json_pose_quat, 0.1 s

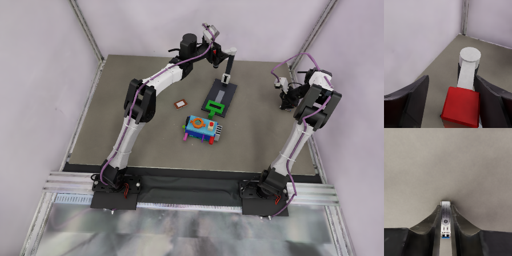R 438 -464 18, 19 46 -87, 91 -41 -2, 12. L 574 -120 242, 51 -86 2, -86 -52 -1, 65. Camera -192 -1 869, 49 1 -87, 4 -100 2
{"right": {"position": [0.438, -0.464, 0.018], "rotation": [0.147, -0.813, -0.522, -0.211], "gripper": 0.012}, "left": {"position": [0.574, -0.120, 0.242], "rotation": [0.348, 0.608, -0.348, 0.623], "gripper": 0.065}}

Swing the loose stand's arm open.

{"right": {"rotation": [0.148, -0.813, -0.522, -0.210], "gripper": 0.000}, "left": {"position": [0.592, -0.104, 0.224], "rotation": [0.330, 0.628, -0.328, 0.623], "gripper": 0.064}}
